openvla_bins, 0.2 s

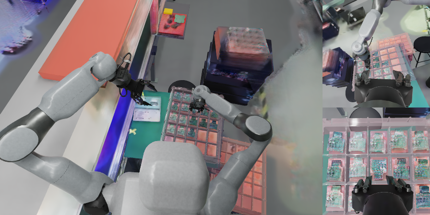R 234 27 1335, 2 33 94, 98 19 -9, 43. L -38 -45 897, 65 35 68, -31 93 -19, 73. Camera 1244, 2 -49 -87

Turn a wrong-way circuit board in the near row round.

127 130 132 128 128 129 111 128 128 128 128 128 128 212
